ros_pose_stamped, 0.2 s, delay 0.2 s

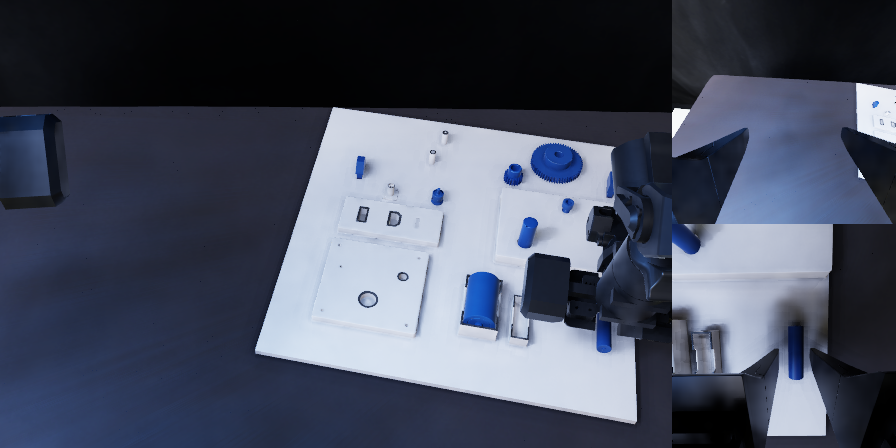R 325 -307 27, 24 -8 -97, -29 -96 0, 28. L 350 253 290, 77 1 -63, 1 -100 -1, 86. Camera -103 4 723, 64 -5 -76, -8 -100 0
right_pose: {position: {x: 0.3247, y: -0.3071, z: 0.0270}, orientation: {x: 0.981, y: -0.143, z: 0.127, w: 0.020}}
right_gripper: {position: 0.0284}
left_pose: {position: {x: 0.3500, y: 0.2526, z: 0.2902}, orientation: {x: -0.903, y: -0.002, z: -0.429, w: 0.006}}
left_gripper: {position: 0.0855}

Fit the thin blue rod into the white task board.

right_pose: {position: {x: 0.3236, y: -0.3070, z: 0.0239}, orientation: {x: 0.982, y: -0.143, z: 0.126, w: 0.020}}
right_gripper: {position: 0.0282}
left_pose: {position: {x: 0.3500, y: 0.2526, z: 0.2903}, orientation: {x: -0.903, y: -0.002, z: -0.429, w: 0.006}}
